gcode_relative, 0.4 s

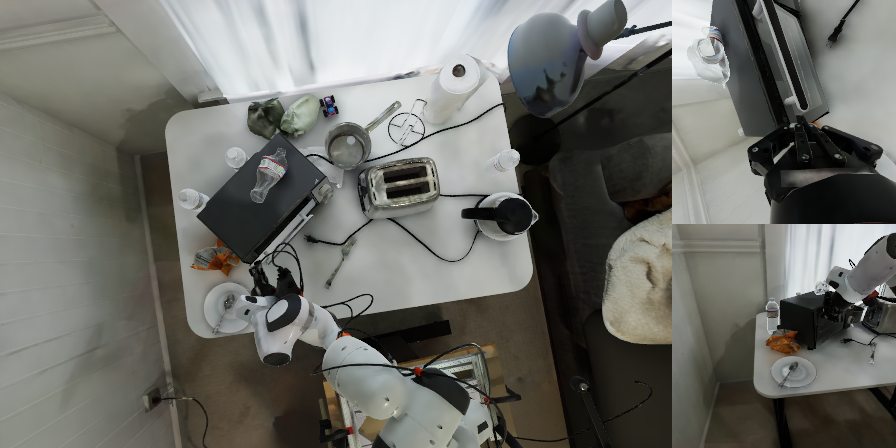R 515 405 183, 69 13 -71, -70 -12 -71, 0. Camera 502 172 1474, 7 -2 -100, -20 -98 0

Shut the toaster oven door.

G91 G1 X-0.1 Y-0.3 Z-0.3 A0.0 B0.0 C0.0 S0.5
